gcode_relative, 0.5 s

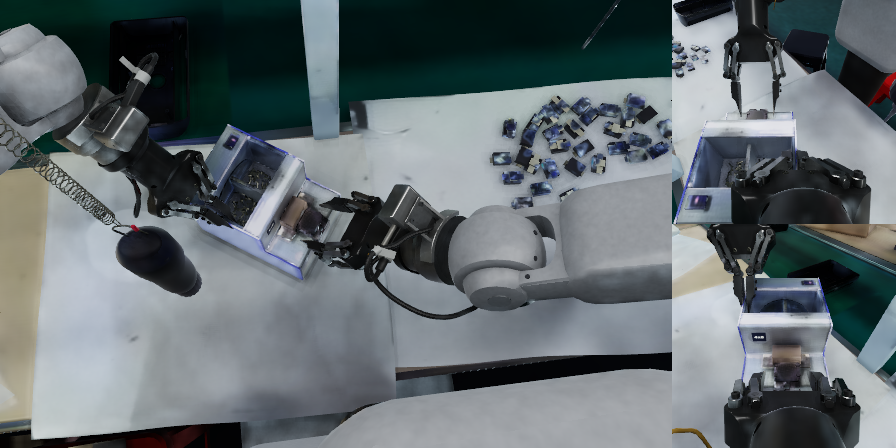R 356 22 97, 40 60 -70, 83 -56 -1, 56. L 358 130 127, -36 -53 -77, -83 56 0, 5. Camera 121 23 879, 28 -3 -96, -12 -99 0

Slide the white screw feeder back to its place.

T1 G91 G1 X2.3 Y3.9 Z-6.4 A0.0 B0.1 C-0.4 S15.7
T2 G91 G1 X0.0 Y0.0 Z0.0 A0.0 B0.0 C0.0 S0.0
